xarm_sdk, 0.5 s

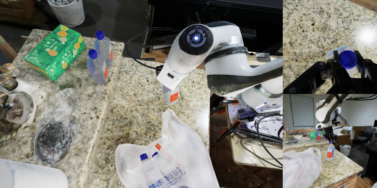R 480 51 191, 2 -33 -94, -97 -23 6, 31. Camera 582 451 808, 2 -44 -90, -100 -7 1
arm.set_servo_cartesian([479.7, 51.4, 191.0, 176.2, -18.9, -75.7])
arm.set_gripper_position(299)

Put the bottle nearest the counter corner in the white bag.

arm.set_servo_cartesian([506.5, 71.2, 191.7, 174.6, -12.5, -70.2])
arm.set_gripper_position(4)
